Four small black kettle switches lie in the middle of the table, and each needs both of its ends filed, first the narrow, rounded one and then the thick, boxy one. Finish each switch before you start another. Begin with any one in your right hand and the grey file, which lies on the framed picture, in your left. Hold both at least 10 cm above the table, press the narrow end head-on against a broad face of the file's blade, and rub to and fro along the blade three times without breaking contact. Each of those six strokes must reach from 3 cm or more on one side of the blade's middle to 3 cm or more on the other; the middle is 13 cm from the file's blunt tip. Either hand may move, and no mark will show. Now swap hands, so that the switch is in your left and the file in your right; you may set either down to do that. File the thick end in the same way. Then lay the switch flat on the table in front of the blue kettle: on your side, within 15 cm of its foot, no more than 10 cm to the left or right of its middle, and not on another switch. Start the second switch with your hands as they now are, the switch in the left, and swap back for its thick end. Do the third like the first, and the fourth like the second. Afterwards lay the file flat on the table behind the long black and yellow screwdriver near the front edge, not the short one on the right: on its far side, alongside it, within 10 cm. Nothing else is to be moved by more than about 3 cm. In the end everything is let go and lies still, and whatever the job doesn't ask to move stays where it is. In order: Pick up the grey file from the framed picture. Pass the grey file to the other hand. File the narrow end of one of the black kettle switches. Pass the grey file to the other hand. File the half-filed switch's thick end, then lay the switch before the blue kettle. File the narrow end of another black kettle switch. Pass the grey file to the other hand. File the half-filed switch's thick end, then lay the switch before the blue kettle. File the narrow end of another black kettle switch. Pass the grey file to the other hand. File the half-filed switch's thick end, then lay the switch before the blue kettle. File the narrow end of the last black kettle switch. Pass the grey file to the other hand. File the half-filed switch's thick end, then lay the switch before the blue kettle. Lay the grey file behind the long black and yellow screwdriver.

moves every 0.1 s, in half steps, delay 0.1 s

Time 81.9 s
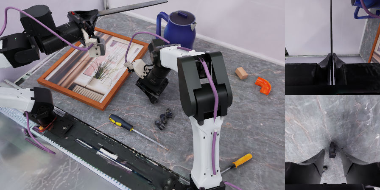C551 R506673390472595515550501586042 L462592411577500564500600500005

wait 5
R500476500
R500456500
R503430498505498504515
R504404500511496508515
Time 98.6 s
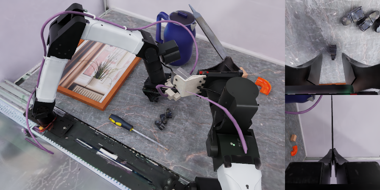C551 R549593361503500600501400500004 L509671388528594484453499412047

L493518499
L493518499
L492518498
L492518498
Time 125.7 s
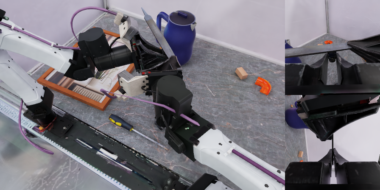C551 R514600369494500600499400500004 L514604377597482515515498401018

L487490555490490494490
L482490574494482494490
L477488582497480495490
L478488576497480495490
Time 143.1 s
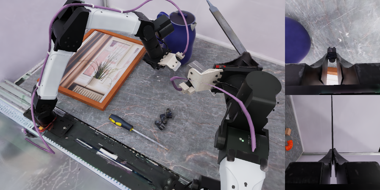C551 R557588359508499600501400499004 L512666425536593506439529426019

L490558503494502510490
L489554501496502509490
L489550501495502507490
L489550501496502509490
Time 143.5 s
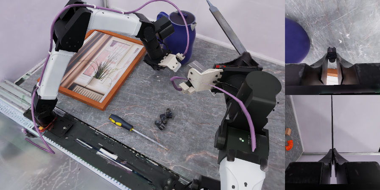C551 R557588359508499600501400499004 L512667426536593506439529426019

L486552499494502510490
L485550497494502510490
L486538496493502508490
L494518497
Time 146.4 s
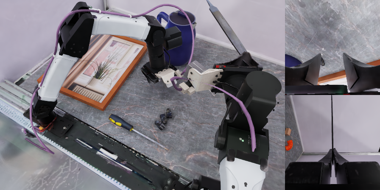C551 R558588359508499600501400499004 L509667405515598485412506453053

L528446423497544490500
L526448435499538489500
L524454427496540493500
L521460422494544494500
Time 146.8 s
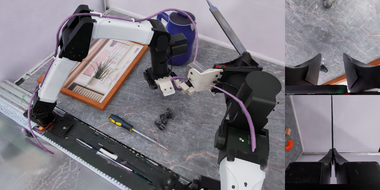C551 R558588359508499600501400499004 L510665394510597480405503469053

L521462436496536493500
L518472426494540497500
L514482419493542499500
L517484431493538499500
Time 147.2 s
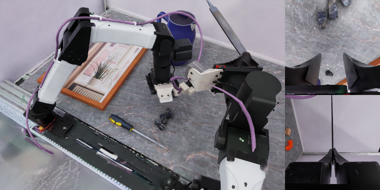C551 R558588359508499600501400499004 L512662384506597476401503487053

L513492429491538500500
L510496435492534502500
L510496440494532501500
L511494446493528499500
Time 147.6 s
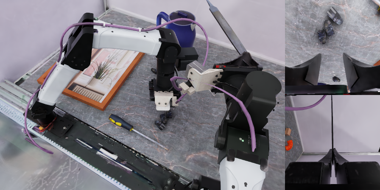C551 R558588359508499600501400499004 L513662374499596472400500504053

L511498453493526499500
L508500466495522498500
L509504475495520498500
L510504476495518498500
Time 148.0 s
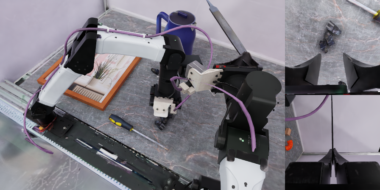C551 R558588359508499600501400499004 L513663368494595470401498514053

L511502475495518498500
L511502475495516496500
L508498477495514496500
L508496482495512496500
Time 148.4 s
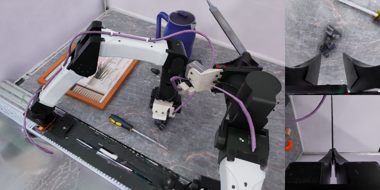C551 R558588359508499600501400499004 L513665366491595469402497521053

L507498487496510497500
L506500490498508497500
L506498490498506497500
L509494491498506497500
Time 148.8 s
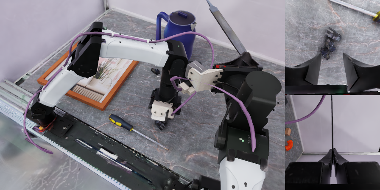C551 R558588359508499600501400499004 L513666365489594468403497523053

L509494491498506497500
L509494491498504497500
L509492491498504497500
L509492491
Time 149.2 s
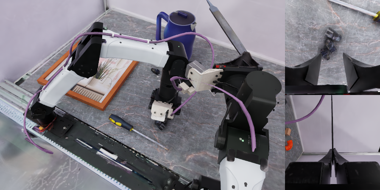C551 R558587359508499600501400499004 L513666365489594468403497524053

L506492494
L503496496
hold
hold
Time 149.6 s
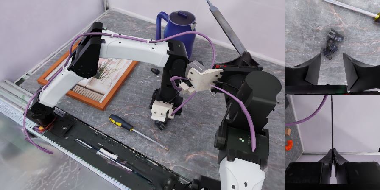C551 R558587359508499600501400499004 L514665364490594467403499526053

hold
L500508496
L500514491
L500524491502498499500
L501534490
L501540493500494500500
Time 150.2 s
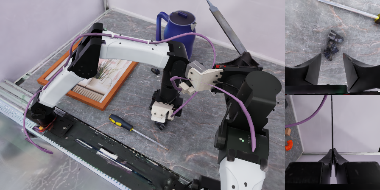C551 R558587359508499600501400499004 L514666363490594467404499527053

L503532496501492497500
L503530498501492497500
L502528499502492499500
L504524500502492499500
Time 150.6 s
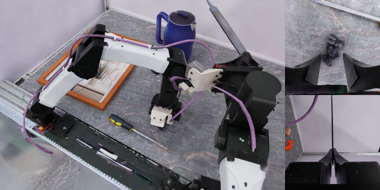C551 R558587359508499600501400499004 L514670362489594467404498527053

L503526501502492499500
L498526501500492500500
L496524500501492502500
L498518501501494502500
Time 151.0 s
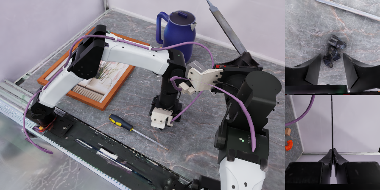C551 R558587359508499600501400499004 L514672362491594467403499526053

L500514500500494500500
L498514501501494502500
L498512501501494502500
L497510502
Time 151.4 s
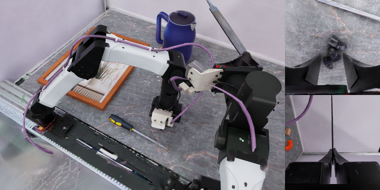C551 R558587359508499600501400499004 L515673362491594467403500525053

L497508502
L498506501
hold
hold
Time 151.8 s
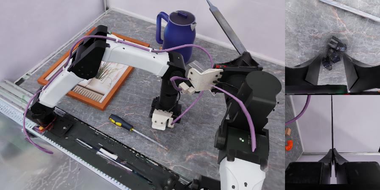C551 R558587359508499600501400499004 L514674362491594467403499523053

hold
hold
hold
L499498503500492500488
L499498503500486500488
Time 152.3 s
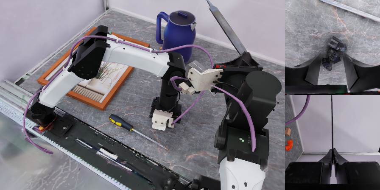C551 R558587359508499600501400499004 L514674362491594467403499523051

L500498504502470499492
L498498505502458499500
L499498510502448499500
L498498513503442501500
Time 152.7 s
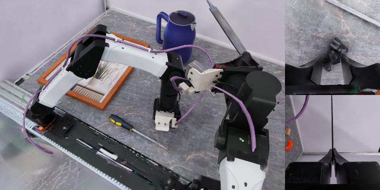C551 R558587359508499600501400499004 L515674361496594466401499511041

L497498515501440502500
L496498514501440502500
L495498512501450502500
L493498508502460503500
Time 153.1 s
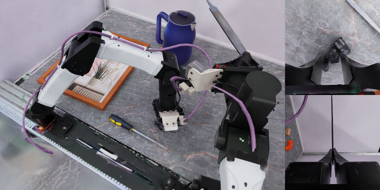C551 R558587359508499600501400499004 L515674363505594467401500485041

L492498507502474503500
L491498505499484503500
L490498503499492503500
L488498502
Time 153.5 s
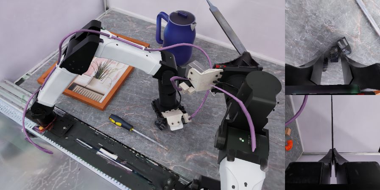C551 R558587359508499600501400499004 L516675363509594468404500473041

L488496502
L488496502
L489496501
L489498501
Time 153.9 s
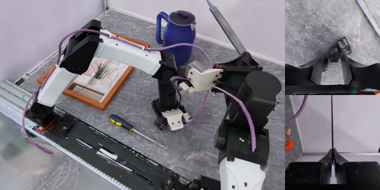C551 R558587359508499600501400499004 L516675363509594468404500472041

L487494501499494503489
L482492501499490503489
L482490501501490502492
L482488501500490500500
